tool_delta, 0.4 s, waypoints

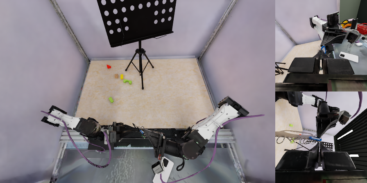R 20 550 82, -97 2 25, -8 -96 -26, 2. L -26 549 95, 99 -15 -1, 3 26 -97, 2. Camera 860, -3 87 48, 100 4 0

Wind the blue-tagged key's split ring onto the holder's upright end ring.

R501500500500500500498 L496501500500498501498
